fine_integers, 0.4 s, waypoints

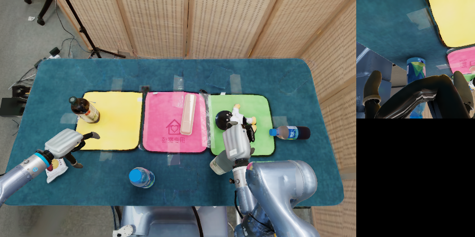R 409 -250 199, 26 -36 -90, 89 45 8, 92, tips -36 80 127, -42 157 133, -48 85 91, -60 85 75, -70 83 58. L 361 314 128, -29 -64 -71, 91 -41 0, 98, tips 37 67 134, 49 159 134, 49 82 87, 57 80 67, 73 82 57. Camera 234 -23 856, 34 1 -94, 1 -100 0
40865,-25021,19935,14362,22906,-2391,9154,-3571,8027,12702,-4200,15685,13304,-4803,8529,9108,-6010,8477,7546,-7018,8258,5785,36085,31435,12752,21611,13984,-8940,9800,3717,6705,13387,4941,15934,13357,4907,8236,8746,5670,8036,6682,7327,8195,5691

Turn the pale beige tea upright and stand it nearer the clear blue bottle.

33756,-19846,20314,9671,21547,-3125,9834,-3565,8052,12686,-4211,15641,13313,-4803,8529,9108,-6010,8478,7546,-7018,8258,5785,36097,31421,12756,21605,13982,-8943,9800,3717,6705,13386,4941,15934,13357,4907,8237,8746,5670,8036,6682,7327,8195,5691
